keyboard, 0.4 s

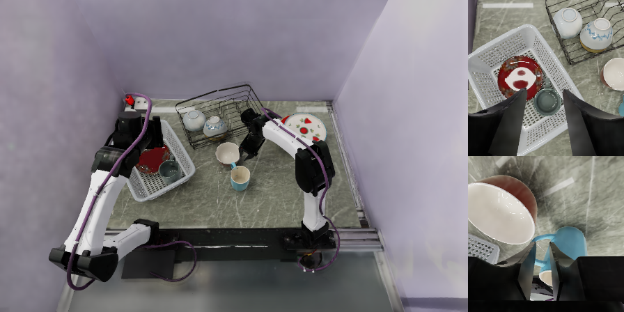R 55 867 514, -17 97 14, 83 22 -52, 20. L -271 652 472, -1 51 86, 100 0 1, 51. Camera 969, 1 86 51, 100 -1 0

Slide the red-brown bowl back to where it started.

R> a9 f24 w5 z5 L> x1
